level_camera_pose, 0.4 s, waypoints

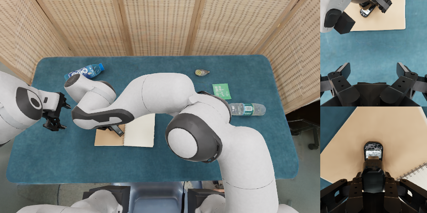R -228 847 234, 25 93 -25, 70 1 72, 28. L -411 736 240, 17 99 0, -3 0 -100, 85. Camera 875, 1 93 37, 100 -1 0
R443712308525593475570501572028 L397684310517599500497500400085

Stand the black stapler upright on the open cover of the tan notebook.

R443712308525593475570501572061
